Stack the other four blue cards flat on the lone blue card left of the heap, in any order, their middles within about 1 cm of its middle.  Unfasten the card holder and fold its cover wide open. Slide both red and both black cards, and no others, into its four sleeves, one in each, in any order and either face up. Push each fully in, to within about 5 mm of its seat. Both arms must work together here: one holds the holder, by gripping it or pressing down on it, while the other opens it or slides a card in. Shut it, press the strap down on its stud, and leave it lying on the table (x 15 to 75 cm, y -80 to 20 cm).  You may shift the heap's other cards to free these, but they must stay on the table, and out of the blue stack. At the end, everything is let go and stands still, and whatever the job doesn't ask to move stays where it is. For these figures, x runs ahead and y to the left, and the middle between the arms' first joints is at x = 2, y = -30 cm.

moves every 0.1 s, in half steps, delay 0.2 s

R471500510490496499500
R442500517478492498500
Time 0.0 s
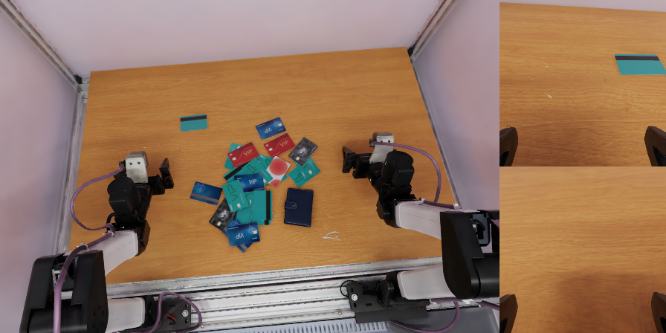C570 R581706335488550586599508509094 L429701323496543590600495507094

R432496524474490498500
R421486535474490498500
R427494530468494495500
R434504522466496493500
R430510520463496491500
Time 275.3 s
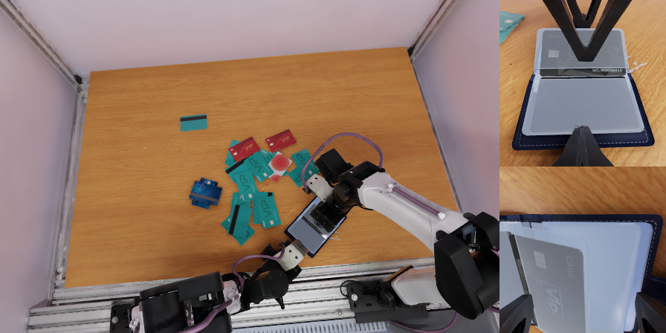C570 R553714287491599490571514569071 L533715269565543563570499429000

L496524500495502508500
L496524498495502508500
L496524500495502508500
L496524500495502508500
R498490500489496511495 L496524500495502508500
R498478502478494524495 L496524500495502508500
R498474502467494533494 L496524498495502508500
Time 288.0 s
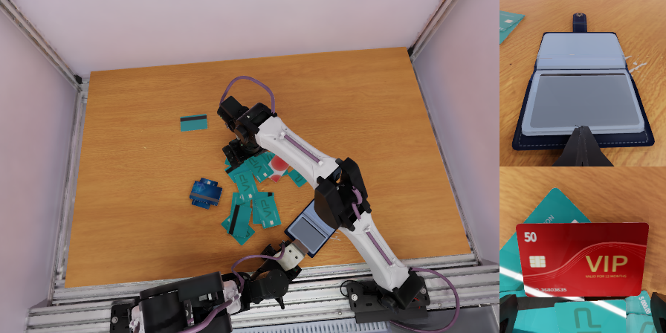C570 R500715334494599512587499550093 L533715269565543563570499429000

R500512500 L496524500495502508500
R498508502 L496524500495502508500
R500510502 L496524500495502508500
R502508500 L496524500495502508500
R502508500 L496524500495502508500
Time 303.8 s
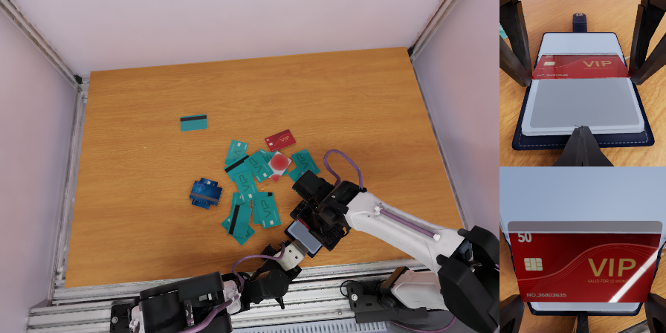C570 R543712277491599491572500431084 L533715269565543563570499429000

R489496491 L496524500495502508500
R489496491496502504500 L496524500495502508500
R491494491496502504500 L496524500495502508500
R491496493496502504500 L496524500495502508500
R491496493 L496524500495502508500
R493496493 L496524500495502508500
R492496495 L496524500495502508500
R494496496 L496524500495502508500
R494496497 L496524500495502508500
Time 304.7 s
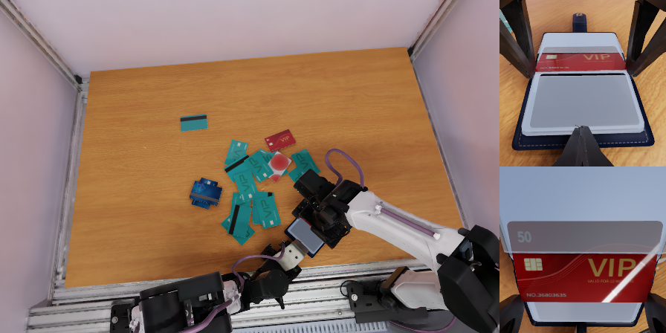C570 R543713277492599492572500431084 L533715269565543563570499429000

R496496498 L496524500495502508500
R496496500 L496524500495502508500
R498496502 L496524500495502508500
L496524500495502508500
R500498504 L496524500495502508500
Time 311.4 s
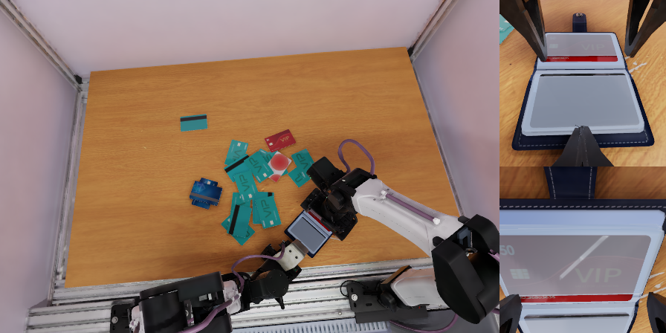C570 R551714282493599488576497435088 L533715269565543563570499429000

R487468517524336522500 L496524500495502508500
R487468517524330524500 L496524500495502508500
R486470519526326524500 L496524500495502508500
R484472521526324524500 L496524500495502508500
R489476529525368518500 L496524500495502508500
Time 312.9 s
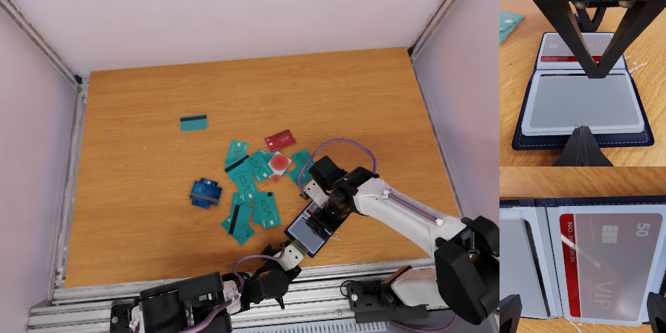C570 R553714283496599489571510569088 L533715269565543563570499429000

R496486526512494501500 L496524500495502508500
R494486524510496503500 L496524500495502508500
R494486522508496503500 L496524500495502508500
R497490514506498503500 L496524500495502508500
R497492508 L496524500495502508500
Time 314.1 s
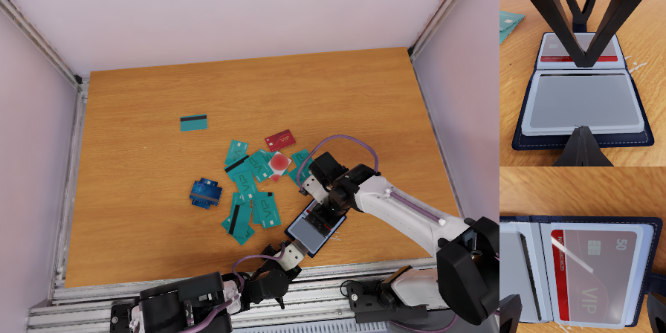C570 R552712286495600494569507572088 L533715269565543563570499429000

L496524500495502508500
L496524500495502508500
R498504502 L496524500495502508500
R496508504 L496524500495502508500
R496512504 L496524500495502508500
R496516502 L496524500495502508500
R496516502 L496524500495502508500
R498518500 L496524500495502508500
R500518498 L496524500495502508500
R500518496 L496524500495502508500
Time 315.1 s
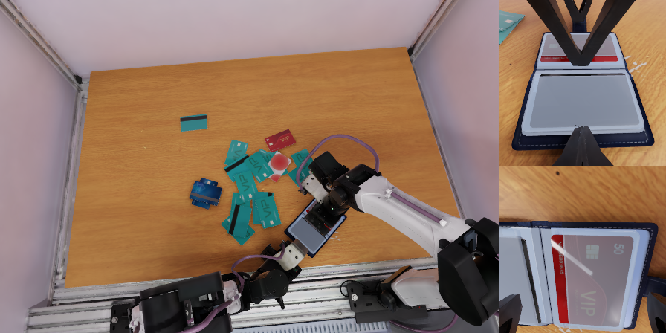C570 R551712287495600496569507572088 L533715269565543563570499429000

R503518494 L496524500495502508500
R503518494 L496524500495502508500
R503518492494502497500 L496524500495502508500
R503514492 L496524500495502508500
R503510492 L496524500495502508500
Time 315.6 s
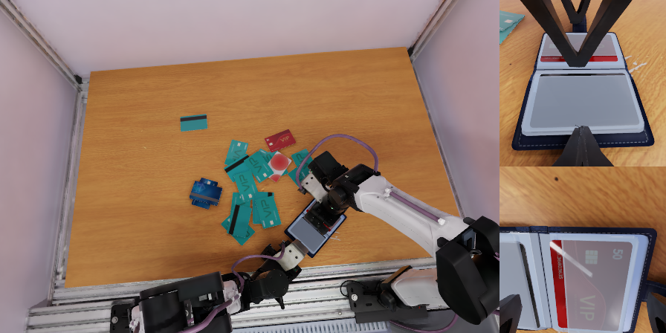C570 R551713288494600496569507572088 L533715269565543563570499429000

R504506494 L496524500495502508500
R504504494 L496524500495502508500
R505504492 L496524500495502508500
R504504494 L496524500495502508500
R502502496 L496524500495502508500
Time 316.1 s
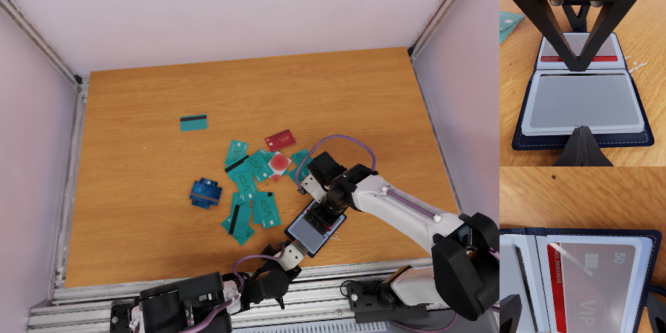C570 R551714288495600495569507572088 L533715269565543563570499429000

L496524500495502508500
L496524500495502508500
L496524500495502508500
R500502500 L496524500495502508500
R498504500 L496524500495502508500
L496524500495502508500
L496524500495502508500
L496524500495502508500
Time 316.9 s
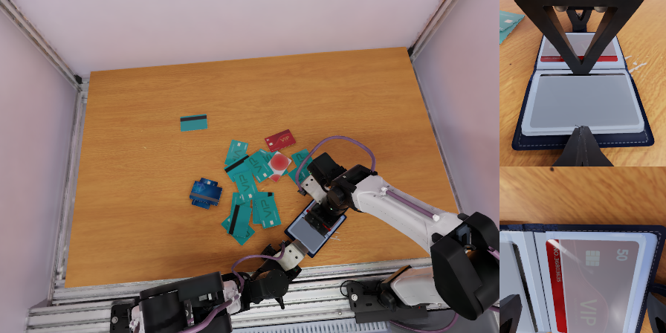C570 R552714287496600494570507571088 L533715269565543563570499429000

L496524500495502508500
L496524500495502508500
L496524500495502508500
L496524500495502508500
L496524500495502508500
L496524500495502508500
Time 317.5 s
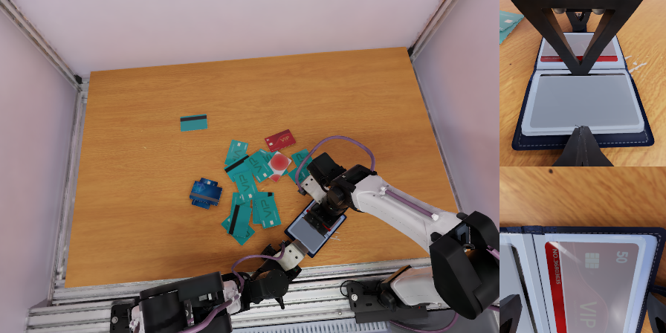C570 R552715287496600494570507571088 L533715269565543563570499429000

L496524500495502508500
L496524500495502508500
L496524500495502508500
L496524500495502508500
R498498496 L496524500495502508500
R495498494 L496524500495502508500
R493498493 L496524500495502508500
R493498493 L496524500495502508500
R493498493 L496524500495502508500
R493498493 L496524500495502508500
R491496493 L496524500495502508500
R491496493 L496524500495502508500
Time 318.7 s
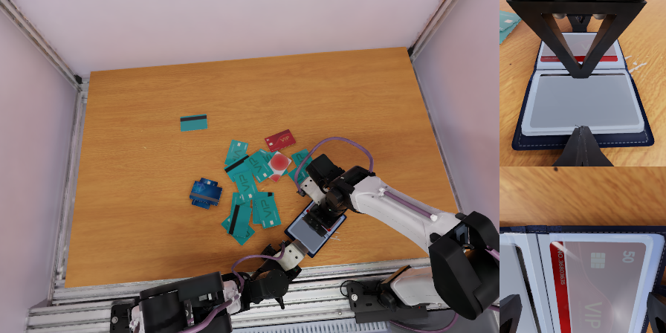C570 R551715286496600494570507571088 L533715269565543563570499429000

R489496491 L496524500495502508500
R491496491 L496524500495502508500
R491496493 L496524500495502508500
R491494493 L496524500495502508500
R493494493 L496524498495502508500
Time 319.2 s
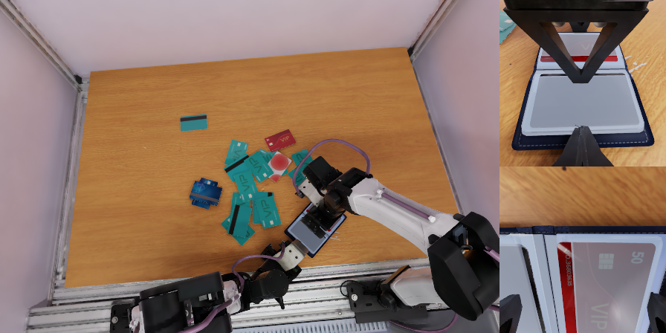C570 R550715286497600495571506571088 L533715269565543563570499429000

R493494493 L496524500495502508500
R493494493 L496524500495502508500
R493494493 L496524500495502508500
R493494493 L496524500495502508500
R493494493 L496524500495502508500
R492494495 L496524500495502508500
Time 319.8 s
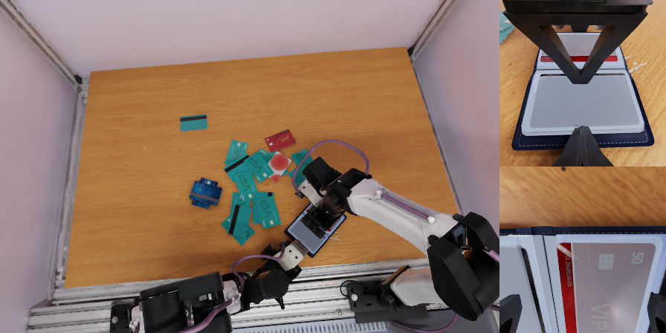C570 R550715286498600495571505571088 L533715269565543563570499429000

R492494495 L496524500495502508500
R492496495 L496524500495502508500
R492498495 L496524500495502508500
R492500497 L496524500495502508500
L496524500495502508500
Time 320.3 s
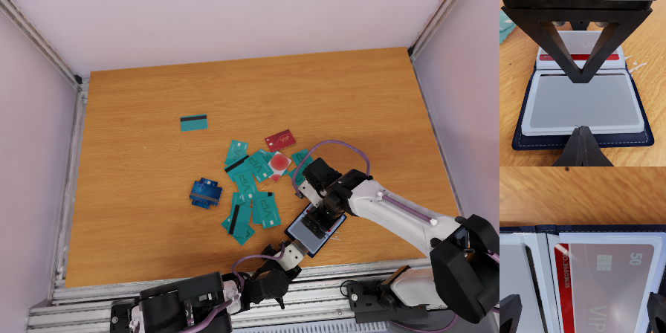C570 R550714285497600496570505571088 L533715269565543563570499429000

R504500504 L496524500495502508500
R509502509 L496524500495502508500
R511502511504500494500 L496524500495502508500
R511502511504500494500 L496524500495502508500
R511502509504500494500 L496524500495502508500
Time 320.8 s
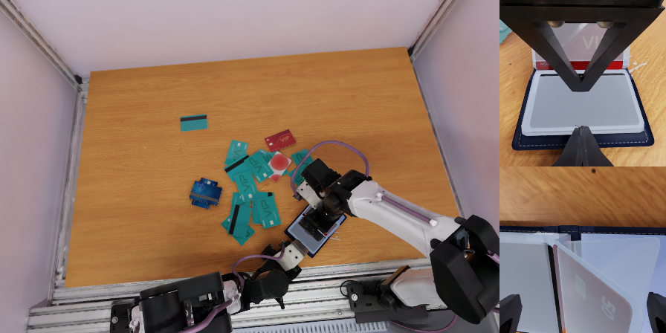C570 R548714283493600493570510571088 L533715269565543563570499429000

R509502509504500494500 L496524500495502508500
R505502506 L496524500495502508500
R506500504 L496524500495502508500
R502500504 L496524500495502508500
L496524500495502508500
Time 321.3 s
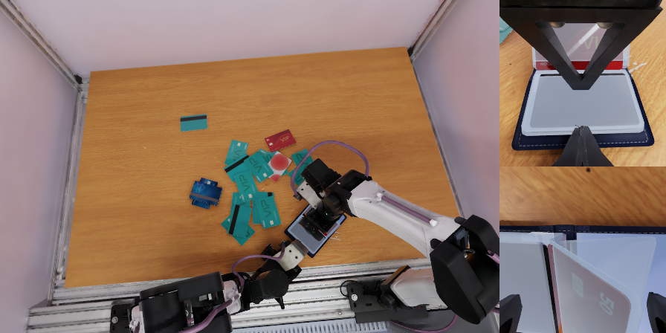C570 R548714284495600494570508571088 L533715269565543563570499429000

L496524500495502508500
L496524500495502508500
L496524500495502508500
R507484507489500513495 L496524500495502508500
R515468513476500524495 L496524500495502508500
R515454515467500533494 L496524500495502508500
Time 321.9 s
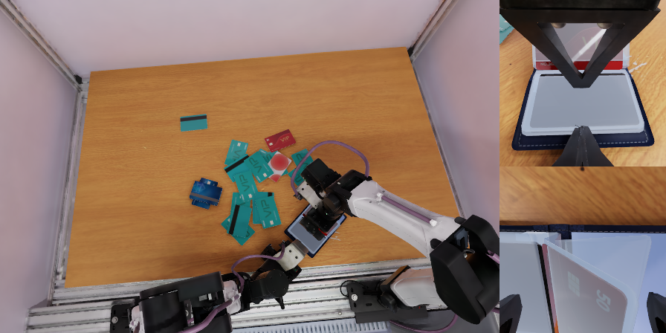C570 R549714284496600494570507571086 L533715269565543563570499429000

R505446510460494541494 L496524500495502508500
R491458489454488544494 L496524500495502508500
R488470475450486546494 L496524500495502508500
R485478469450488548494 L496524500495502508500
R480478470450490550494 L496524500495502508500
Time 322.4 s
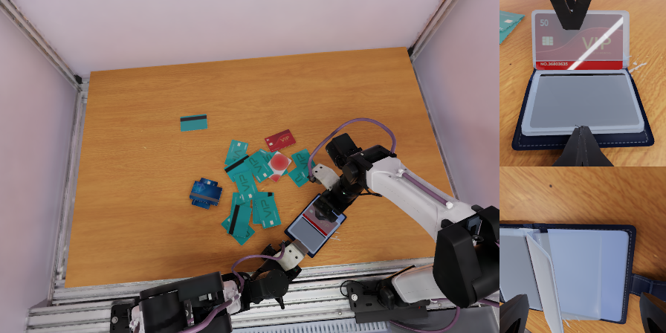C570 R553708291479596481570528566077 L533715269565543563570499429000

R476480472451492552494 L496524500495502508500
R472480474453494552494 L496524500495502508500
R470476471458496547494 L496524500495502508500
R468472471464498541494 L496524500495502508500
R464462471475500532494 L496524500495502508500
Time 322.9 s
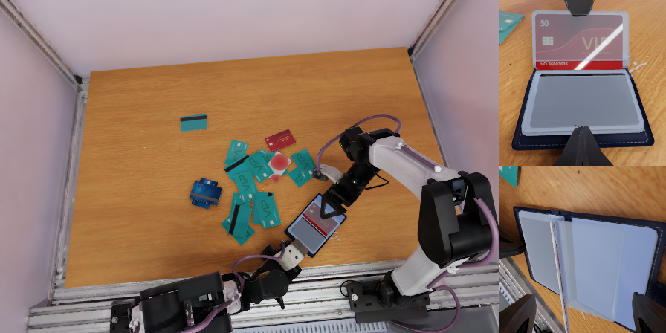C570 R553709288459579454557562555065 L533715269565543563570499429000

R464458471484502525494 L496524500495502508500
R462458471488502519494 L496524500495502508500
R463458467491502515494 L496524500495502508500
R459460460491502513494 L496524500495502508500
R460460456491504511494 L496524500495502508500
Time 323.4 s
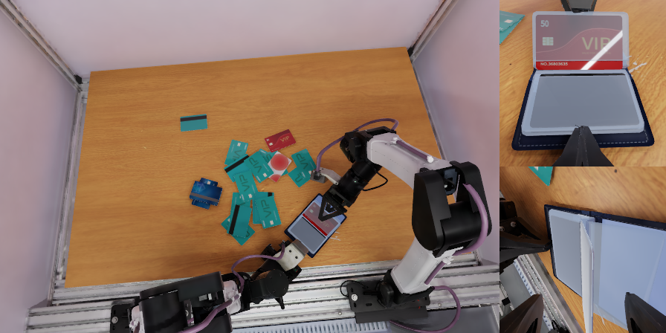C570 R549706285452571448550570551055 L533715269565543563570499429000

R463468459489506509494 L496524500495502508500
R465476463489508507494 L496524500495502508500
R468482471491508507494 L496524500495502508500
R472484474491508507494 L496524500495502508500
R472484478493508509494 L496524500495502508500
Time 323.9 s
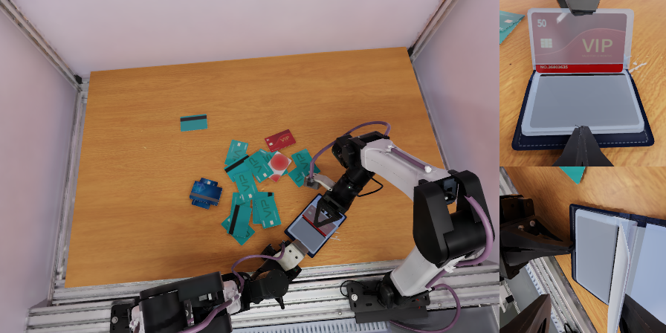C570 R545704280453570447548571551044 L533715269565543563570499429000

R474484478493508509494 L496524500495502508500
R474486478493508509494 L496524500495502508500
R474486480493506509494 L496524500495502508500
R477484482493506509494 L496524500495502508500
R479484486495506510494 L496524500495502508500
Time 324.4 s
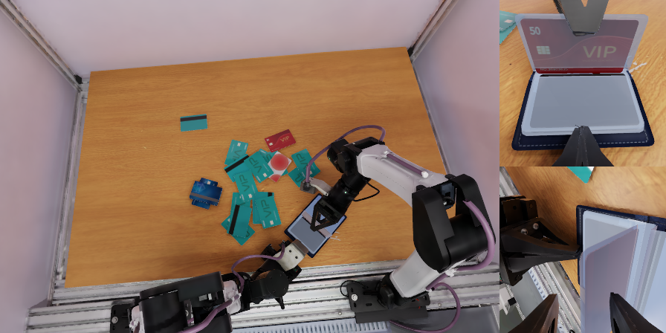C570 R543705277452570447549571550034 L533715269565543563570499429000

R483482487493506509494 L496524500495502508500
R485482489493506509494 L496524500495502508500
R485480487493506509500 L496524500495502508500
R485480487493506509500 L496524500495502508500
R487482489495504508500 L496524500495502508500
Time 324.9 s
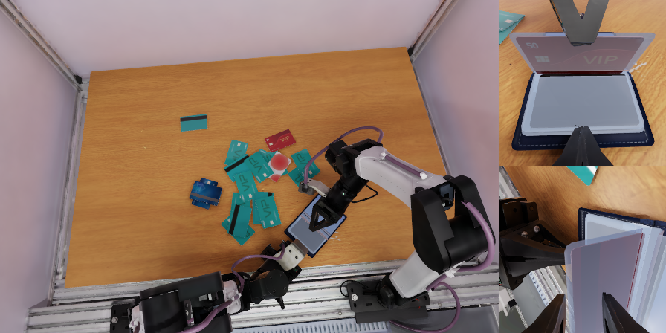C570 R542705277451570447549572550024 L533715269565543563570499429000

R491488493496504506500 L496524500495502508500
R496494496 L496524500495502508500
R500498496 L496524500495502508500
R502500496 L496524500495502508500
R504500496 L496524500495502508500
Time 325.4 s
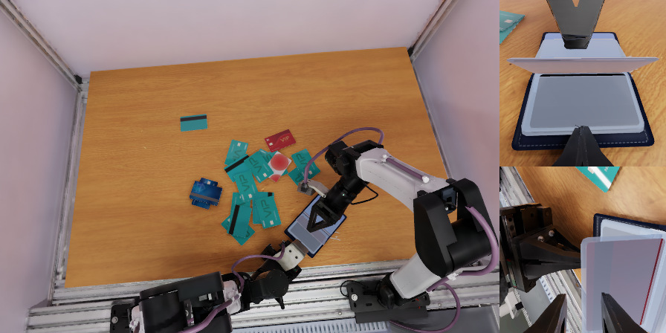C570 R540703276448567447547574548024 L533715269565543563570499429000

R504500498 L496524500495502508500
R504500498 L496524500495502508500
L496524500495502508500
L496524500495502508500
L496524500495502508500
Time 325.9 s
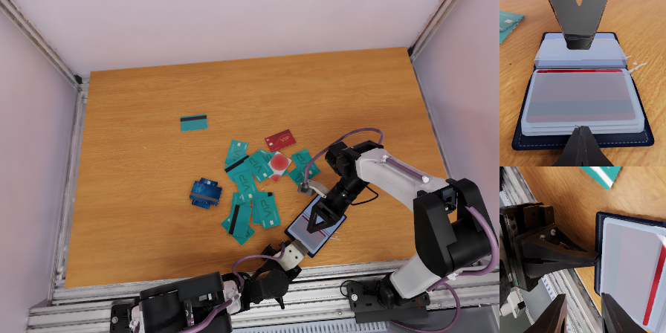C570 R540702275448566447547575547024 L533715269565543563570499429000

L496524500495502508500
R505512506511498489500 L496524498495502508500
R511522513522498480500 L496524500495502508500
R516534519531498471500 L496524500495502508500
R518542526539498465500 L496524500495502508500
R516548527541500463500 L496524500495502508500
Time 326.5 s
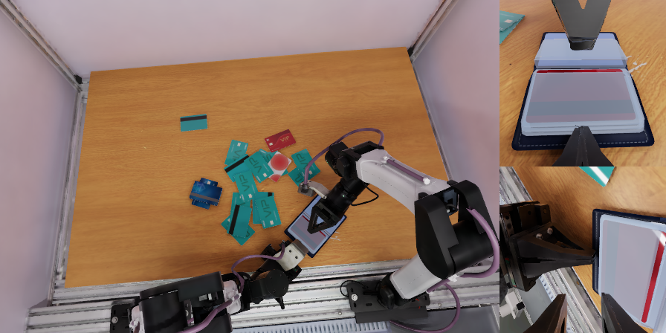C570 R541703275451571449551570550024 L533715269565543563570499429000

R514550529541500463500 L496524500495502508500
R510544529537502469500 L496524500495502508500
R507538533534502475500 L496524500495502508500
R505530531526502482500 L496524500495502508500
R505524531521502490500 L496524500495502508500
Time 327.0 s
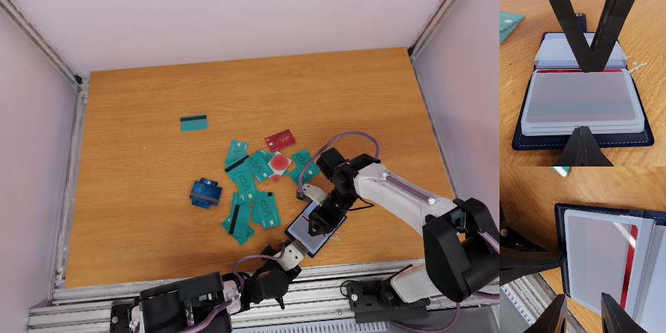C570 R543709275465585460560553560024 L533715269565543563570499429000

R505518531515502493500 L496524500495502508500
R508516529512500495500 L496524500495502508500
R510514529510500497500 L496524500495502508500
R510514529510498497500 L496524500495502508500
R510514529510500497500 L496524500495502508500
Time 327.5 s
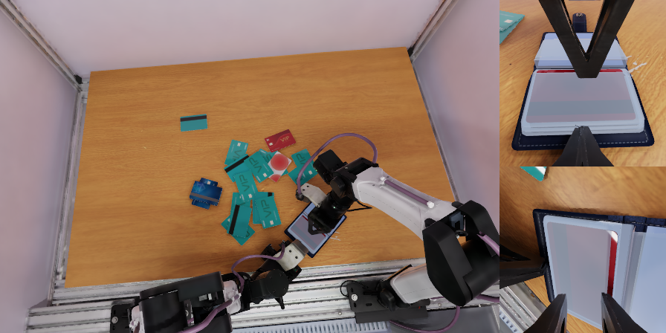C570 R543711277469589466563546562024 L533715269565543563570499429000

R510516529510498497500 L496524500495502508500
R510518527510496497500 L496524500495502508500
R510520529510496497500 L496524500495502508500
R508520527510494497500 L496524500495502508500
R506520525508494497500 L496524500495502508500
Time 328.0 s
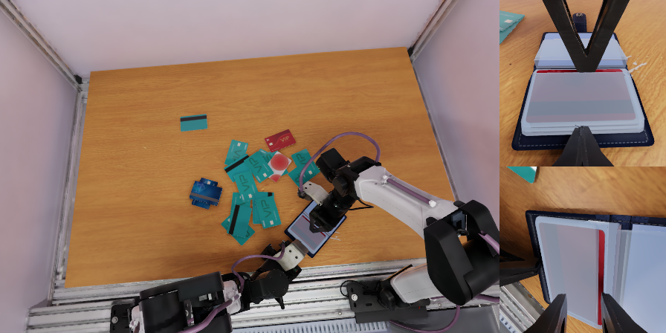C570 R544712278469589467564546561024 L533715269565543563570499429000

R504514520508494497500 L496524500495502508500
R504506520508494497500 L496524500495502508500
R504490520513496493506 L496524500495502508500
R504476520517496489506 L496524500495502508500
R506460523526496480514 L496524500495502508500
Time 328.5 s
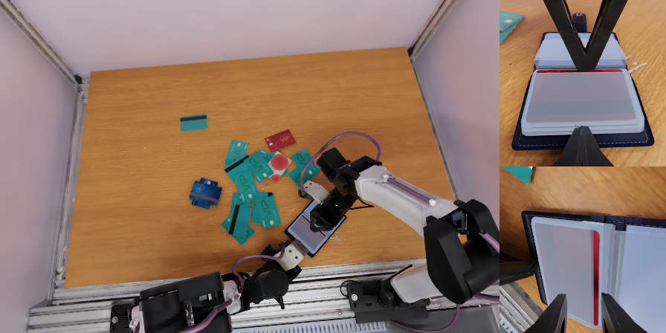C570 R545712279469589467564545562025 L533715269565543563570499429000

R506448529532496475511 L496524500495502508500
R502458528530498478507 L496524500495502508500
R506476529521500484500 L496524500495502508500
R508494525513504489500 L496524500495502508500
R506498525509502491500 L496524500495502508500
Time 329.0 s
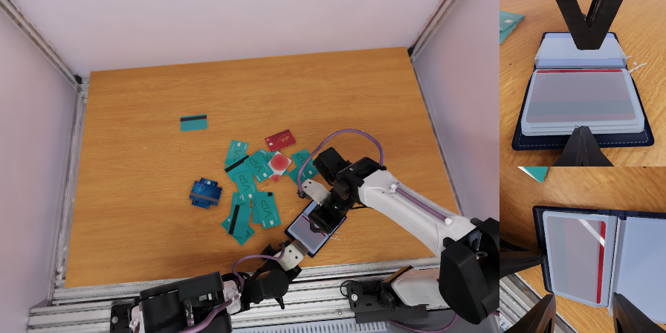C570 R545705279477594476566533568040 L533715269565543563570499429000

R502498526510502495500 L496524500495502508500
R500498526510500495500 L496524500495502508500
R498498524510500497500 L496524500495502508500
R496500520506500499500 L496524500495502508500
R497502512 L496524500495502508500
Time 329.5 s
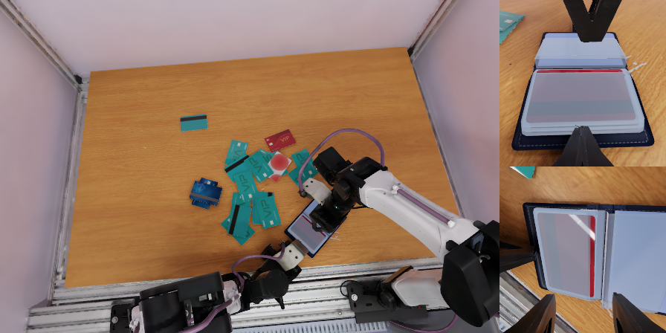C570 R547705280480596478567529568040 L533715269565543563570499429000

R495504508 L496524500495502508500
R496504504 L496524500495502508500
R498504500 L496524500495502508500
L496524500495502508500
L496524500495502508500
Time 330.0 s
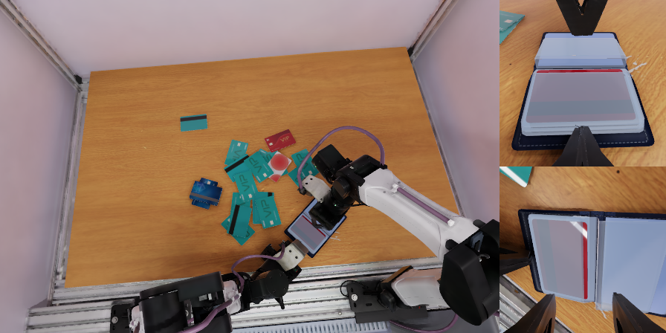C570 R547705282482596480568527568040 L533715269565543563570499429000

L496524500495502508500
R498488498 L496524500495502508500
R500476498 L496524500495502508500
R490478527502504498513 L496524500495502508500
R481484553504510494513 L496524500495502508500
R480494569505514492509 L496524500495502508500
R481504577503516488514 L496524500495502508500
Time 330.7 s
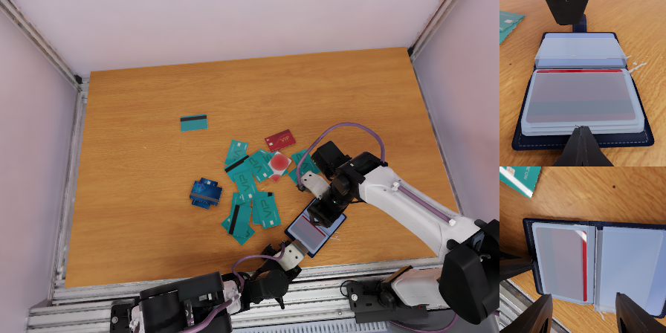C570 R544702286480596483568526568052 L533715269565543563570499429000

R483504577505518488514 L496524500495502508500
R483500579505518486509 L496524500495502508500
R485500579505520486514 L496524500495502508500
R487500581505520486514 L496524500495502508500
R489502577503520486509 L496524500495502508500
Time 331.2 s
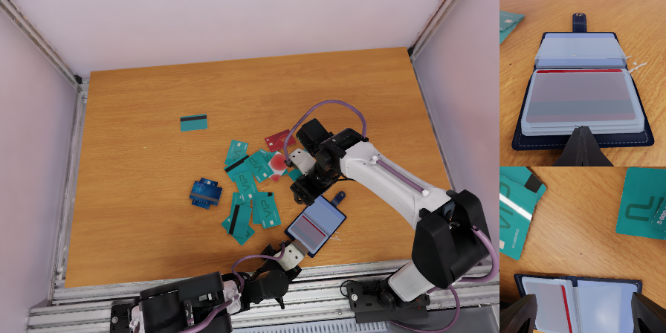C570 R537702303483598489575520564071 L533715269565543563570499429000

R491504578503520484514 L496524500495502508500
R491502578503520484514 L496524500495502508500
R491502576501520484509 L496524500495502508500
R493504576501520484500 L496524500495502508500
R496506572499520484500 L496524500495502508500
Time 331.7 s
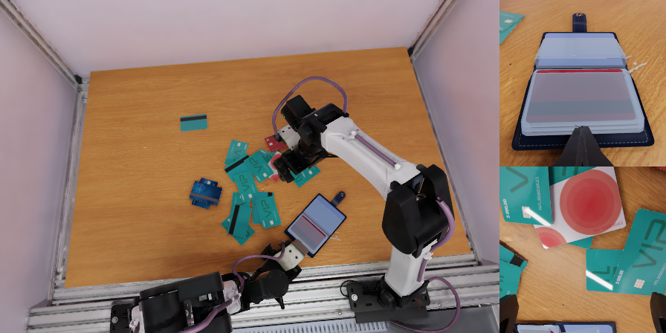C570 R530703321487599496582513556093 L533715269565543563570499429000

R501508562499518484500 L496524500495502508500
R506506543497516484500 L496524500495502508500
R512514529497514486500 L496524500495502508500
R514518519497512486500 L496524500495502508500
R513522517497512488500 L496524500495502508500
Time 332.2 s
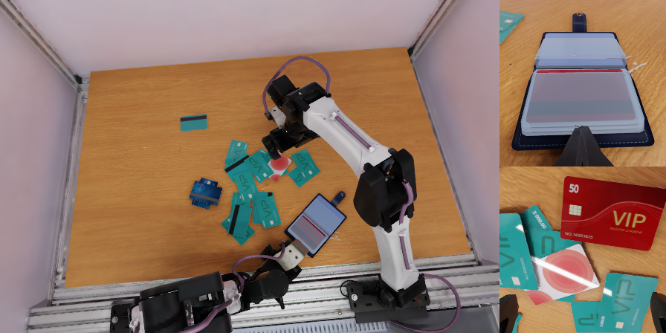C570 R526704334492600500587507549093 L533715269565543563570499429000

R513522517497510488500 L496524500495502508500
R511518515499508490500 L496524500495502508500
R511514511499508490500 L496524500495502508500
R511512509499508492500 L496524500495502508500
R509510511499506492500 L496524500495502508500
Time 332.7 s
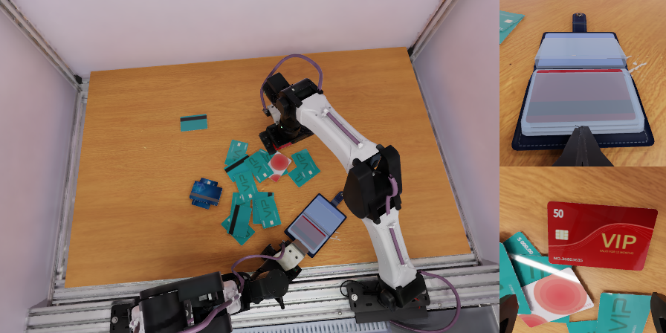C570 R525708338496600500589504545093 L533715269565543563570499429000

R509514511499506492500 L496524500495502508500
R511512507499504492500 L496524500495502508500
R514508501497504492500 L496524500495502508500
R514504497497504494500 L496524500495502508500
R512500497499502494500 L496524500495502508500
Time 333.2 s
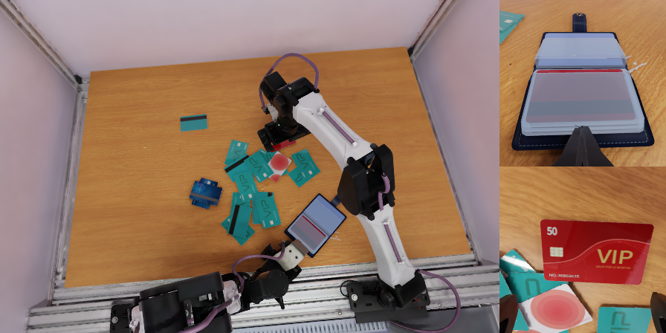C570 R525709341497600501590502543093 L533715269565543563570499429000

R514502495499502494500 L496524500495502508500
R514502495499502494500 L496524500495502508500
R512502495 L496524500495502508500
R510502495 L496524500495502508500
R508502497 L496524500495502508500
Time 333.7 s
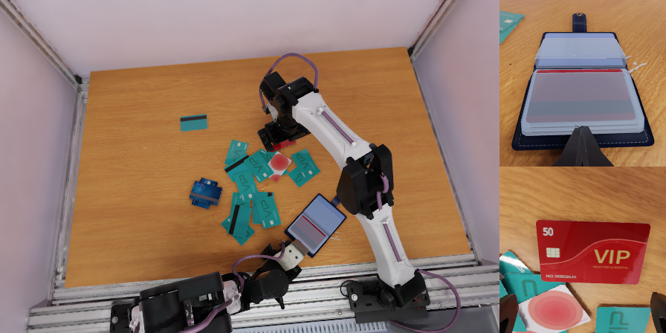C570 R525709341499600501591501542093 L533715269565543563570499429000

R506502497 L496524500495502508500
R504502498 L496524500495502508500
L496524500495502508500
L496524500495502508500
L496524500495502508500
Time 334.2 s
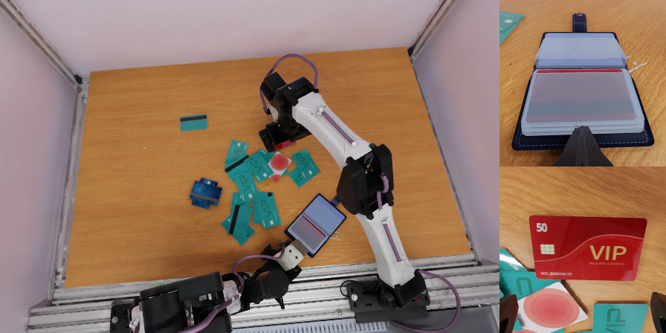C570 R526710340500600500591500542093 L533715269565543563570499429000

L496524500495502508500
L496524500495502508500
R500506500 L496524500495502508500
R500512500500502500500 L496524500495502508500
R500518500500504502500 L496524500495502508500
R497516506502506502500 L496524500495502508500
R495514510504506504500 L496524500495502508500
R493506513506504504500 L496524500495502508500
R493506511506504504500 L496524500495502508500
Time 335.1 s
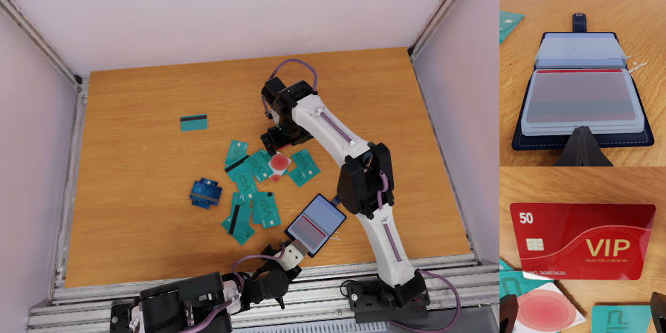C570 R528713339502600497592499540093 L533715269565543563570499429000

R491504511506502504500 L496524500495502508500
R491502511506502504500 L496524500495502508500
R491498511506500504500 L496524500495502508500
R491496511506500504500 L496524500495502508500
R491496509506500504500 L496524500495502508500
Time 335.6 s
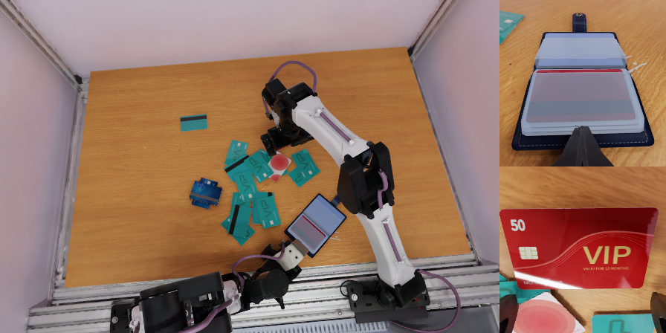C570 R528715339502600497592499538093 L533715269565543563570499429000

R491494509 L496524500495502508500
R493494509 L496524500495502508500
R493490509 L496524500495502508500
R493490507 L496524500495502508500
R496490504 L496524500495502508500
